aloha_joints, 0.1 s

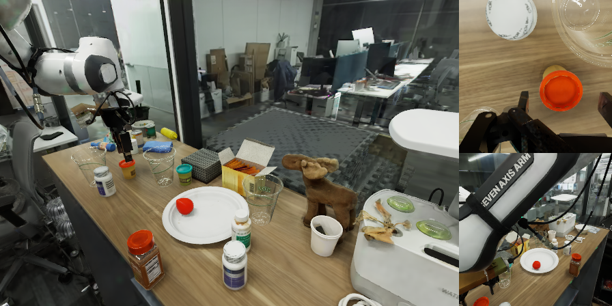R joints 19 37 15 -97 -13 132 49, 567 365 79, 0 -1 -100, 17 99 -1, 71. Camera 304 -346 423, 65 61 -45, 68 -74 -2
[0.336, 0.650, 0.270, -1.700, -0.230, 2.299, 0.862, 0.86]

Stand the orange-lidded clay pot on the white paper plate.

[0.337, 0.657, 0.268, -1.701, -0.233, 2.307, 0.864, 0.86]
